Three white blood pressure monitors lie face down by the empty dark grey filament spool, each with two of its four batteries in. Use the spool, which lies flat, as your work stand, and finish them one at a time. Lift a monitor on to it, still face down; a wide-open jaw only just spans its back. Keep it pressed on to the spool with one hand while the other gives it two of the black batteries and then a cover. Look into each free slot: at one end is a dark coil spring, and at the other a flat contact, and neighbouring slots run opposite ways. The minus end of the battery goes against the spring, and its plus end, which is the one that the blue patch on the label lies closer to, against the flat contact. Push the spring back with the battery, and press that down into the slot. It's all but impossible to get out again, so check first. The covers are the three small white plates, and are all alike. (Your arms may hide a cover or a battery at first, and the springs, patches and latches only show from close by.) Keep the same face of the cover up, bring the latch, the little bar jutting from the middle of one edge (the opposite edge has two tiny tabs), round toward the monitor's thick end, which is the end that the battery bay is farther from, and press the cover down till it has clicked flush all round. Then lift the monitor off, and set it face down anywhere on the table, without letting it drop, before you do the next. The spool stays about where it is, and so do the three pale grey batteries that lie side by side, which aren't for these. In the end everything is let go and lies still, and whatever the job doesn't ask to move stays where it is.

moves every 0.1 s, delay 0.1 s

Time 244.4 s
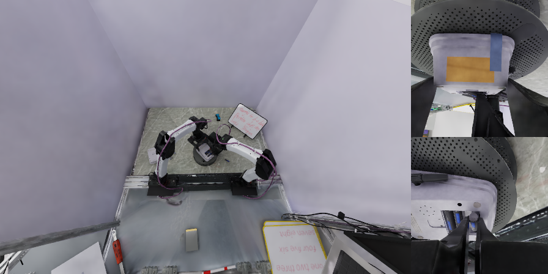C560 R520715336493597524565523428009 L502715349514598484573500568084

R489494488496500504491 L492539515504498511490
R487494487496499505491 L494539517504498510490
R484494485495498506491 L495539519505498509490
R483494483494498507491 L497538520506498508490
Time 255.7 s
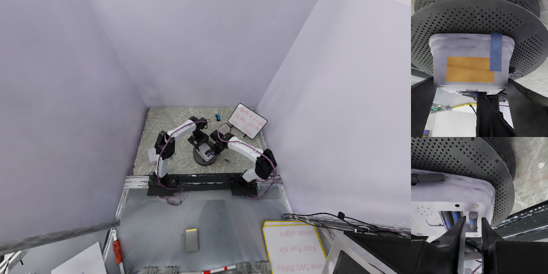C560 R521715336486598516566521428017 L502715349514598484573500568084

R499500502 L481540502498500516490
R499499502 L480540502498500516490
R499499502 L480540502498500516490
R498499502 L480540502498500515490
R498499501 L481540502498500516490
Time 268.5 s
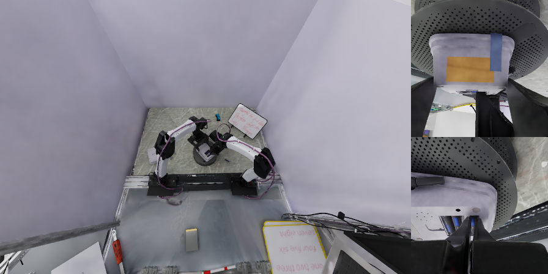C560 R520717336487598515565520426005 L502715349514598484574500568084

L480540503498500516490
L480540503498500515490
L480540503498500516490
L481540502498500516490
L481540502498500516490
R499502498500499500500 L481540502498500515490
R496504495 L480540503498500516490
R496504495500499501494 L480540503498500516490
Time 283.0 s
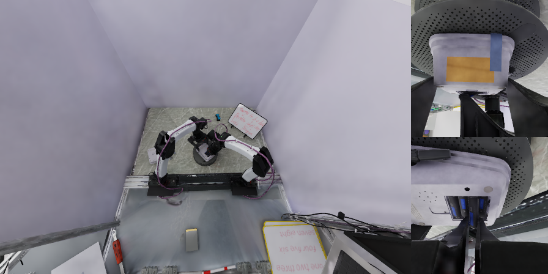C560 R514714334481598510566520428009 L502715349514598484574500568084

R513502512506504494491 L465538483490502522490
R515503514507505493491 L465538483490502522490
R517503516508506492491 L465538483490502522490
R517503516508506492491 L465538484490502522490
R516503516508506492491 L465538484490502522490
R516503516508505492491 L465538483490502522490
R516503516508505492491 L465538483490502522490
R516503516508505492491 L465538483490502522490
R516503516508506492491 L465538484489502522490
R516502515508505492491 L465538484489503522490
R516502515508505493491 L465538483490503522490
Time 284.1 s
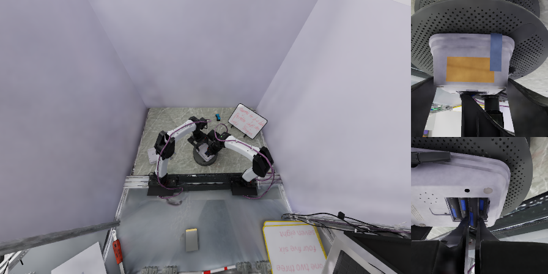C560 R514714334481598510566520428009 L502715349514598484573500568084

R516503515508505493491 L465538483490503522490
R518502517508506492491 L463537481488503523490
R521501520509507491491 L461537479487503524490
R521502520509507490491 L461537479487503524490
R520501519510507490491 L462537479487503524490
R520502519511507489491 L462537479487503524490
R521502519512508488491 L462537479487504524490
R521503518513508486491 L461537479487504524490
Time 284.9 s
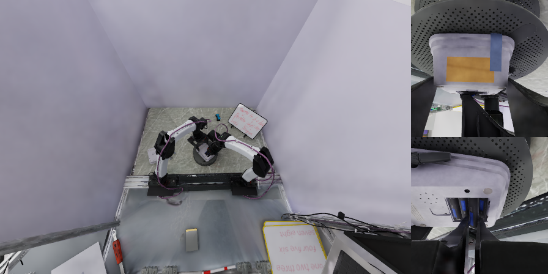C560 R514714334481598511565521427009 L502715349514598484573500568084

R522505517514508484491 L461537479487504524490
R524507516515508481491 L461537479487504524490
R526510515516509479491 L462537479487504524490
R528512513516509478491 L462537479487504524490
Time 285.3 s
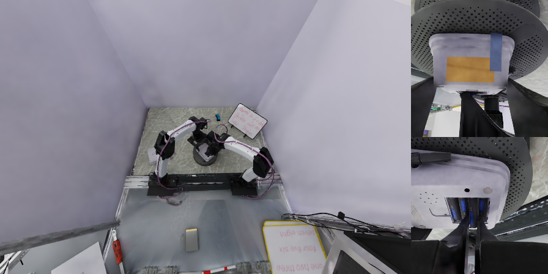C560 R514715334485598516566522428009 L502715349514598484573500568084

R530514513515509477491 L462537479487504524490
R530514513513509479491 L461537479487504524490
R531515513511508480491 L461536479487504524490
R521511510508506486491 L466538485490503522490
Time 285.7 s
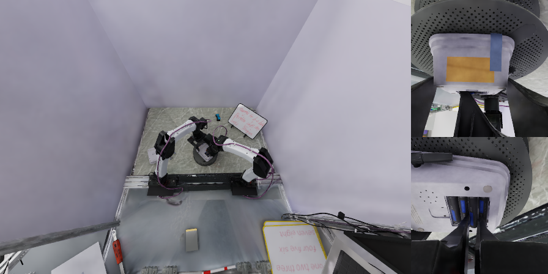C560 R514716334492597524565524428009 L502715349514598484573500568084

R512507508505504491491 L472539491493502520490
R504504505503502495491 L476539497496501517490
R498502503502501498491 L480539502498501516490
R495501502502500499491 L482540504499500515490
R496501502501500499514 L482540504498500515490
R497501502501500499509 L482540504498500515490
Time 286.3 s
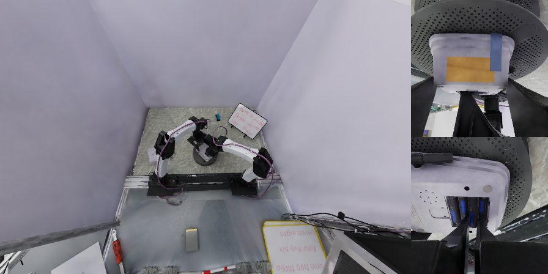C560 R514716334492597525565524428009 L502715349514598484573500568084

R497501502501500499508 L481540502498501516490
R498502500 L481540502498501515490
R499502499 L481540502498501515490
R499502499 L481540503498500516490
R499502499 L481540502498500516490
R500497498 L481540502498501516490
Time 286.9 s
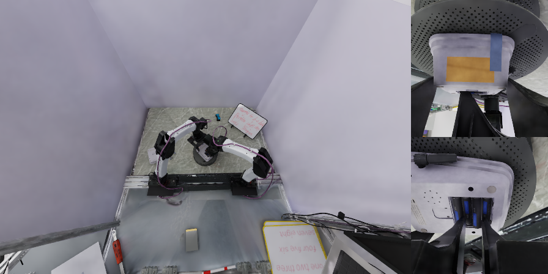C560 R513716335492596526565525428018 L502715349514598484573500568084

R501493497 L481540503498501515490
R502490497 L481540503498501515490
R502488497 L481540503498500516490
R500486498497499505500 L481540502498500516490
R497485498492497512500 L481540502498500516490
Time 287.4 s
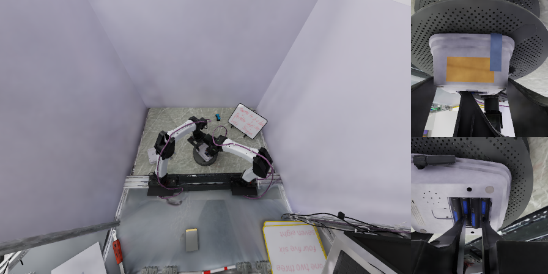C560 R514715334494597525565523428018 L502715349514598484573500568084

R496487498492497513500 L481540503498501515490
R495488496494497511500 L481540503498501515490
R491490492497496508500 L481540503498501515490
R491493491498496506500 L481540502498500516490
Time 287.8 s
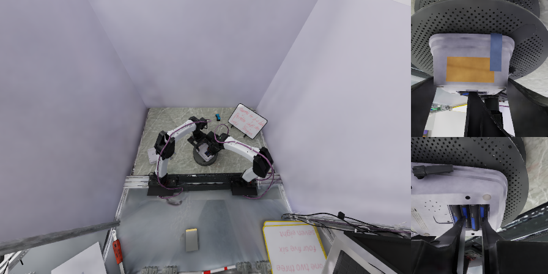C560 R516715336490598519563521425018 L502715349514598484573500568084

R492493492498496506500 L481540502498500516490
R492493493499497506500 L481540502498500516490
R492493493499497506500 L481540503498501515490
R492493494499497505500 L481540503498501515490
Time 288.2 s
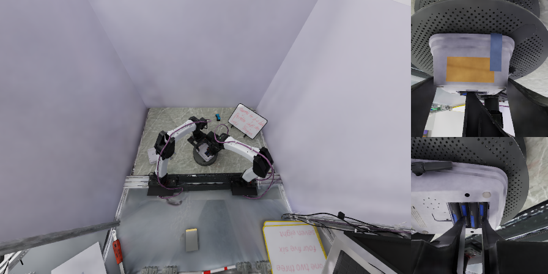C560 R515715335489598519563521426018 L502715349514598484573500568084

R493493493499497505500 L481540503498501515490
R493493494499497505500 L481540502498500516490
R494493495499498505500 L481540502498500516490
R495494496500498504500 L481540502498500515490
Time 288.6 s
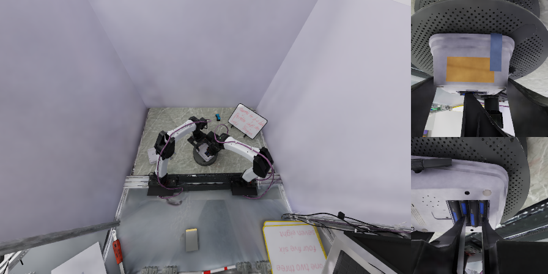C560 R515714335487598518564522426018 L502715349514598484573500568084

R497496497 L481540503498501515490
R499499498 L481540503498501516490
L481540502498501516490
L481540502498500516490
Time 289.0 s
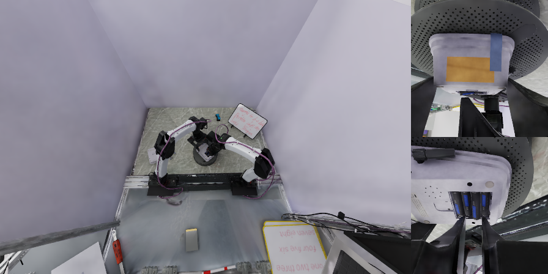C560 R514713334484597517564524427018 L502715349514598484573500568084

L481540503498500515490
L480540503498500515490
R500500501500500499490 L481540503498501515490
R500500501500500499490 L481540502498501516490
R500500501500500499493 L481540502498501516490
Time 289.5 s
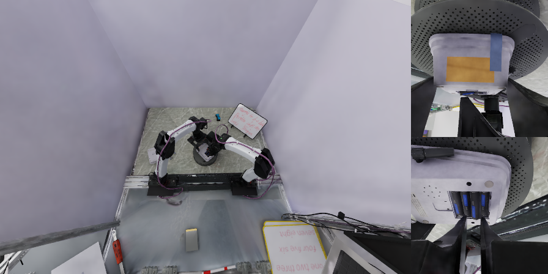C560 R514713334484597517564524427011 L502715349514598484573500568084

L481540502498500515490
L481540503498500516490
L481540503498500516490
R500502500 L481540502498501515490
R500504499499499498500 L481540503498501515490
R501506499499499497500 L481540503498501515490
R501508499499499497500 L481540502498500516490
R501508500498500497500 L481540502498500516490
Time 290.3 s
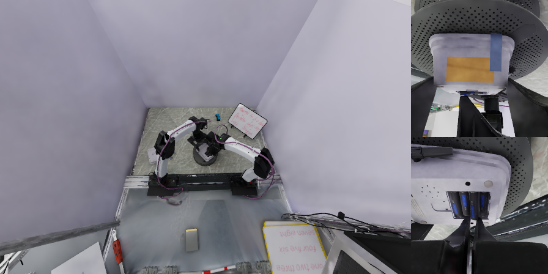C560 R513714333484597516565523427006 L502715349514598484573500568084

R502507500499500497500 L481540502498500516490
R502507501499500497500 L481540503498501515490
R502507501499500497500 L481540503498501515490
R502507501499500497500 L481540503498501516490
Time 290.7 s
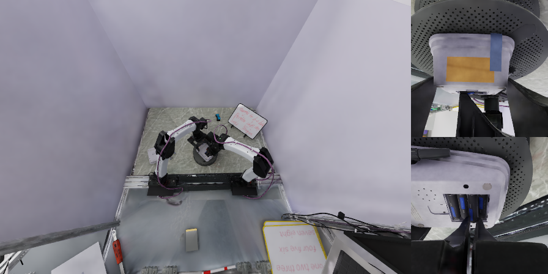C560 R513715333485598516566522428006 L502715349514598484573500568084

R502507501499500497500 L481540502498500516490
R502507501499500497500 L481540502498500516490
R502507501499501497500 L481540503498500516490
R503507500499501497500 L481540503498501515490
R503506500 L481540503498501515490
R503506500 L481540502498501516490
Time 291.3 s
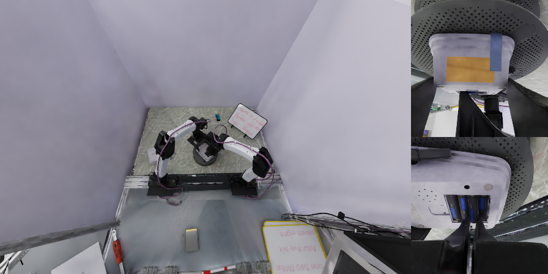C560 R513715333486598515566521428006 L502715349514598484573500568084

R503506500 L481540502498500516490
R511511503504503489500 L481540502498500516490
R520515506510506480500 L480540503498500515490
R526517508513507476500 L481540503498501515490
R528514510514508476500 L481540503498501515490
R529518510509508479500 L481540502498501516490
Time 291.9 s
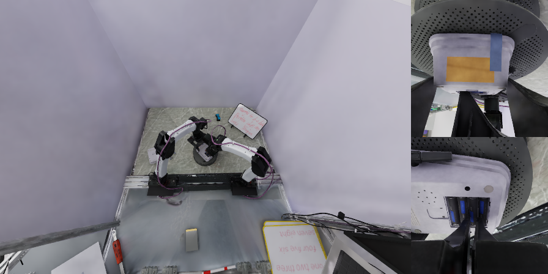C560 R513716334494597523568521429006 L502715349514598484573500568084

R530521510505508482500 L481540502498500516490
R525523507499506489500 L481540502498500516490
R521525504494504495500 L481540503498500515490
R521525504494504495500 L480540503498501516490
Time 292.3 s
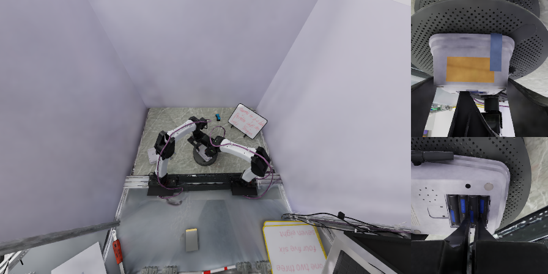C560 R513716334498596526568521429006 L502715349514598484573500568084

R522525503495504494500 L481540503498501515490
R522525503497503492500 L481540502498501515490
R522525503498503491500 L481540502498500516490
R522525503498503491500 L481540502498500516490
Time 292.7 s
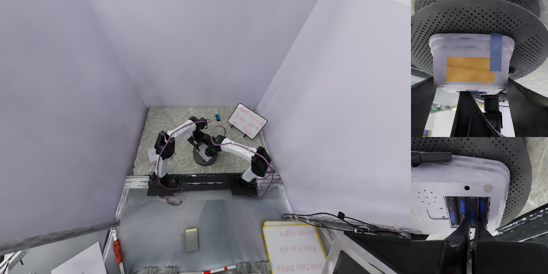C560 R513716334495597523567520429007 L502715349514598484573500568084

R522525503498503490500 L481540502498500516490
R522525503498504490500 L481540503498501515490
R522525503498504490500 L481540503498501515490
R511510501495501500500 L481540503498501516490
R499496498492499510500 L481540502498500516490
R500489496492499510507 L481540502498500516490
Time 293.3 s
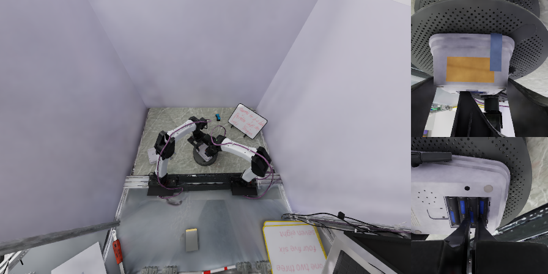C560 R513716334494597522567520429007 L502715349514598484573500568084

R502482495495499508507 L481540503498500515490
R515467495497496505506 L481540503498501515490
R529454496498494504500 L481540503498501515490
R552456498498490503500 L481540502498501516490
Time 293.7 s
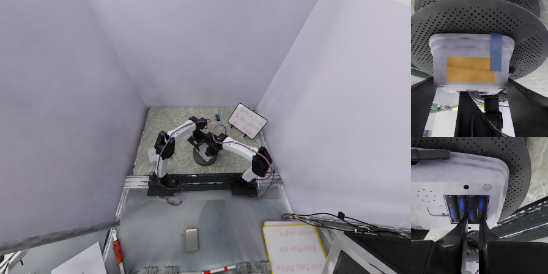C560 R514714333489598516567520429013 L502715349514598484573500568084

R570467497498486501500 L481540502498500516490
R582483492496482499500 L481540502498500516490
R585495487494478497500 L481540503498500516490
R584500484494475496500 L481540503498501515490
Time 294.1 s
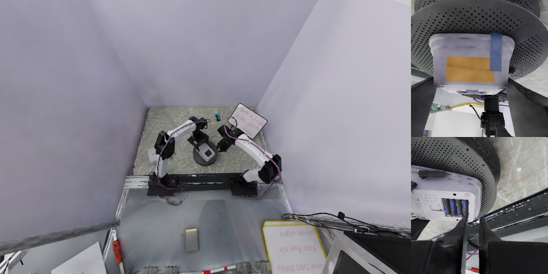C560 R535704337487598517572521433013 L502715349514598484573500568084

R581499484495473498500 L481540503498501515490
R580498484496473498500 L481540503498501515490
R579498485496472499500 L481540502498500516490
R578499485497471499500 L481540502498500516490
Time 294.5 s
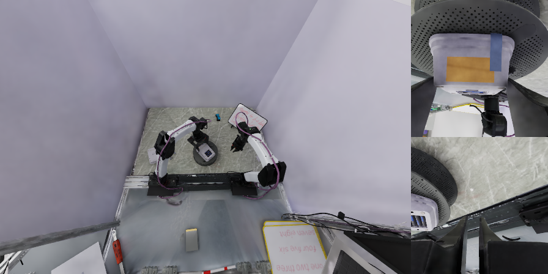C560 R561704337490599511582514444013 L502715349514598484573500568084

R576499487497471500500 L481540502498500516490
R574506491498469499506 L481540503498501515490
R573512495500467499506 L480540503498500515490
R569525498501463498518 L481540503498501515490
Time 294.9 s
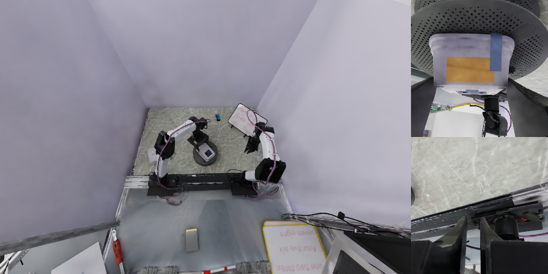C560 R589707334491600502592509463018 L502715349514598484573500568084

R568534501503461496515 L481540502498501516490
R566544504504459495524 L481540502498501516490
R566551504504460494514 L481540502498500516490
R568553504505461493523 L481540503498500516490
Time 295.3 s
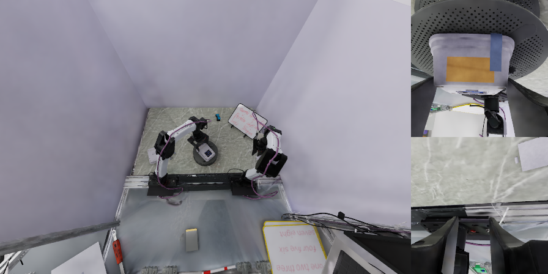C560 R606716333491600498599508490041 L502715349514598484573500568084

R570553506507462492514 L481540503498500516490
R551541507507471493510 L481540503498501515490
R532529508507480494500 L481540503498501515490
R515515509506488496500 L481540503498501515490
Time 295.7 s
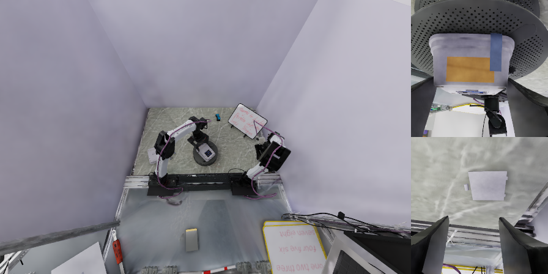C560 R623732333496600498598505520059 L502715349514598484573500568084

R507508506505494498500 L481540502498500516490
R504505503503497499500 L481540502498500516490
R501504501 L481540502498500515490
R499503500 L481540503498501515490
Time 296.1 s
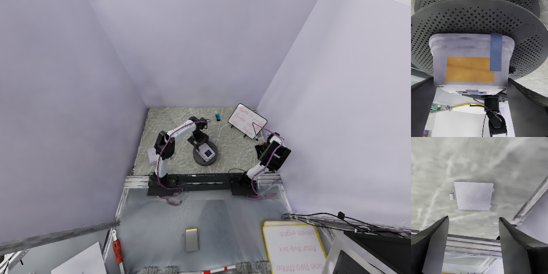C560 R626734335499600501596501528059 L502715349514598484573500568084

R499503499 L481540503498501516490
R498503498 L481540502498501516490
R498502498 L481540502498500516490
L481540503498500515490
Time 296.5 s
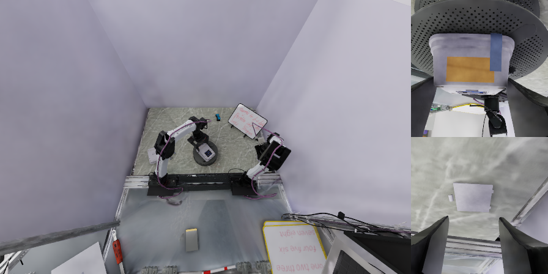C560 R626735335499600502596501529059 L502715349514598484573500568084

L481540503498500515490
L481540503498501516490
L481540502498501516490
R501500499501502500500 L481540502498501515490
R501501497 L481540503498500515490
R501502496 L481540503498500516490
R501502496501503500500 L481540502498501516490
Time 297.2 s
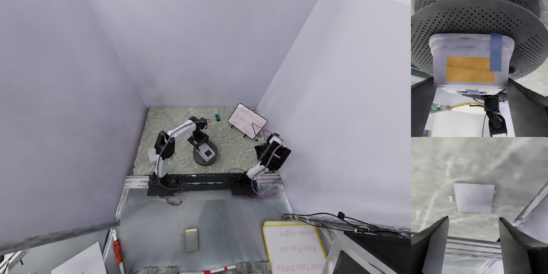C560 R626736334498600501596501528059 L502715349514598484573500568084

R502501497 L481540502498501515490
R502500498501503500500 L481540503498501515490
R502504499 L481540503498500516490
R501507500 L481540502498500516490
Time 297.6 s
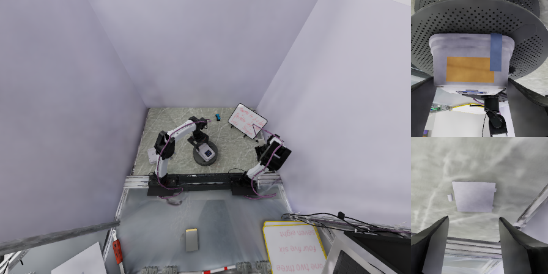C560 R626737333498600501596501526059 L502715349514598484573500568084

R500510500 L481540502498500515490
R500509500 L481540503498501515490
R500510501 L481540503498501516490
R500511501 L481540502498501516490
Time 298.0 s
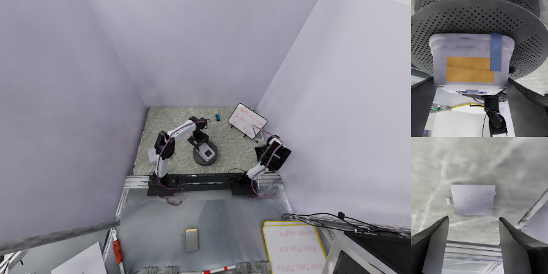C560 R626738333499600502597501526059 L502715349514598484573500568084

R500512501 L481540502498500515490
R499511500 L481540503498500515490
R500509501 L481540503498500515490
R500506501 L481540502498501516490
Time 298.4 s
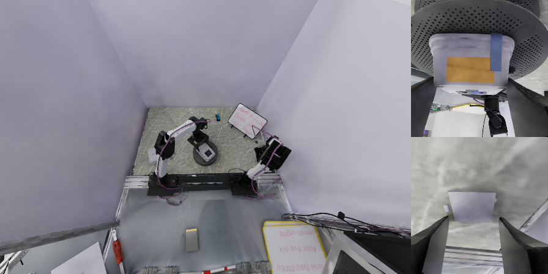C560 R626741333499600502597501526059 L502715349514598484573500568084

R500504501 L481540502498501516490
R499503500 L481540502498501516490
R499503499 L481540503498500515490
R499503499 L480540503498500515490
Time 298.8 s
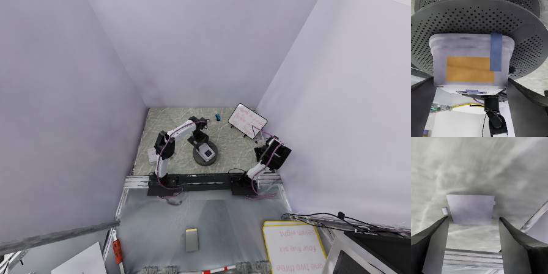C560 R627742333499600502597500526059 L502715349514598484573500568084

R498503499 L481540503498500515490
R498503499 L481540502498501516490
R498503499 L481540502498501516490
R498502499 L481540502498501515490
R498502499500501501474 L481540503498500515490
R498502499500501501474 L481540503498500516490
R498502499500501501481 L481540502498500516490
R497502499500500501490 L481540502498501515490
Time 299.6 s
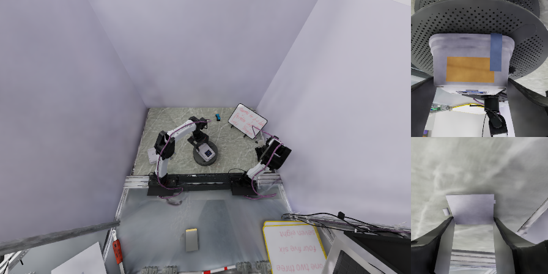C560 R627742333500600503597500526045 L502715349514598484573500568084

R497502499500500501490 L481540503498501515490
R497502499500500501490 L481540503498501515490
R497501499 L481540502498500516490
R497500499 L481540502498500516490
R488478499499505502490 L481540502498500515490
R478455499499509503490 L481540503498501515490
R459440501500518505490 L481540503498501516490
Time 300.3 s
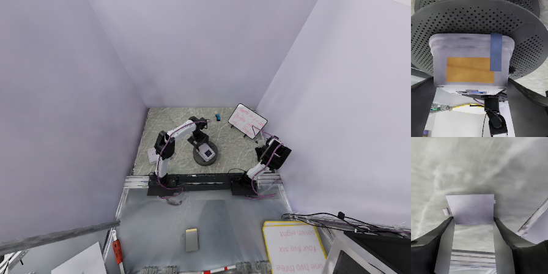C560 R626741332499600502597501524045 L502715349514598484573500568084

R446428505501524505490 L481540502498501516490
R434428505502529506490 L481540502498500516490
R427433499500533508490 L481540503498500516490
R422441496499536509490 L481540503498500515490
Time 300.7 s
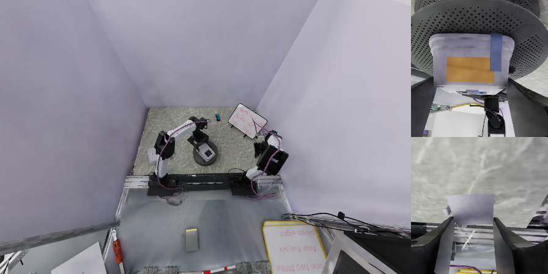C560 R612725335495600504600505506045 L502715349514598484573500568084

R420445496499537509490 L481540503498501515490
R416456496500534508490 L481540502498501515490
R414466497501531507490 L481540502498501516490
R413477498501529505490 L481540502498500516490
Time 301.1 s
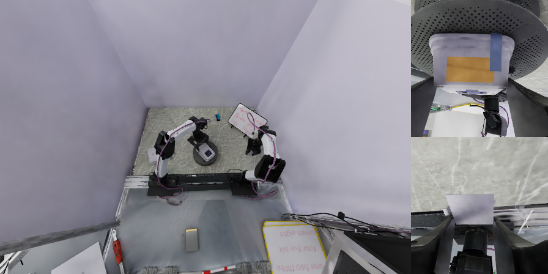C560 R589712334489599506597512479045 L502715349514598484573500568084

R413485498501528505490 L481540502498500516490
R414492498501528505490 L481540503498500515490
R417495499501529504490 L481540503498501515490
R418495505504529503490 L481540503498501516490
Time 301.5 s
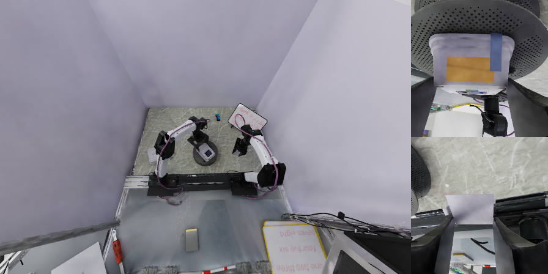C560 R562709332485599506591516463045 L502715349514598484573500568084

R418494509506530503490 L481540502498501516490
R419495514507530502490 L481540502498500516490
R418493518509530503490 L481540503498500516490
R416489523511530504490 L481540503498500515490
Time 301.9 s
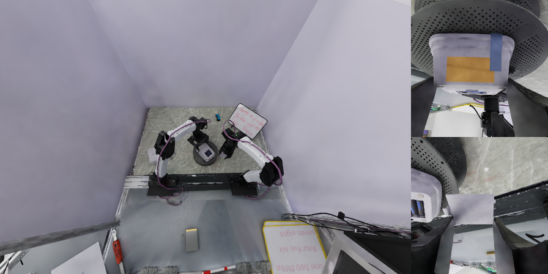C560 R536711328486599505583514447045 L502715349514598484573500568084

R415487523512529504490 L481540503498501515490
R440490522511523504490 L481540503498501515490
R466495519511517503490 L481540502498501516490
R489495516509512503490 L481540502498500516490
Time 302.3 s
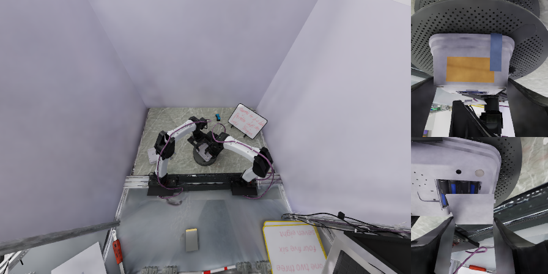C560 R513712330487599511572517433045 L502715349514598484573500568084

R498494514509508502490 L481540502498500516490
R500495511508505501490 L481540503498500515490
R502495508507503499490 L481540503498501515490
R503495507506502498490 L481540503498501516490
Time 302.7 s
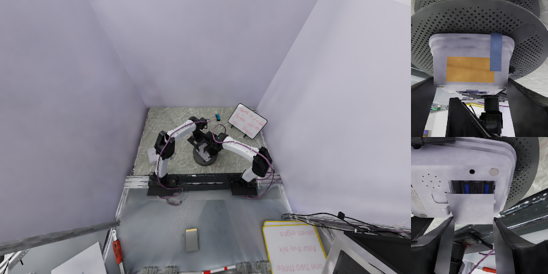C560 R511712332485598514566521428045 L502715349514598484573500568084

R504495506506502498490 L481540502498501516490
R504495506506501498490 L481540502498500515490
R504496506506501498490 L481540503498500515490
R502495504504500499490 L481540503498500516490
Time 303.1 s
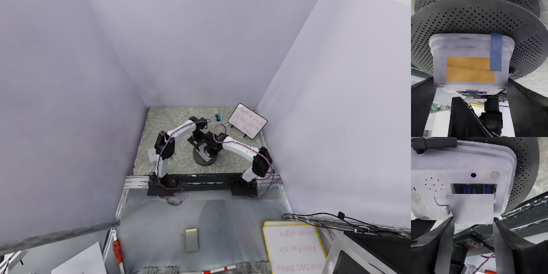C560 R511713333486598517565522427045 L502715349514598484573500568084

R501494501 L481540502498501516490
R499494500 L481540502498501515490
R499495499 L481540503498501515490
R498497498 L481540503498500516490
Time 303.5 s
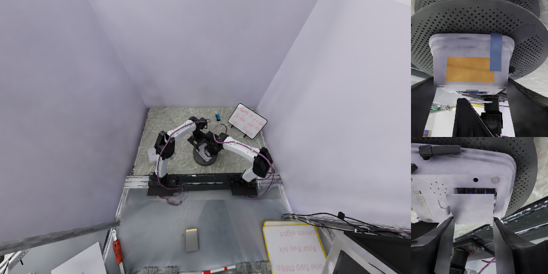C560 R512712335488597520565523428045 L502715349514598484573500568084

R498499498 L481540502498500516490
R498499498 L481540502498500516490
R498499499 L481540503498501515490
R499499499 L481540503498501515490
R498499499 L481540503498501516490
R499499499 L481540502498500516490
R499499499 L481540502498500516490
L481540503498500515490
L480540503498501515490
L481540503498501515490
L481540502498501516490
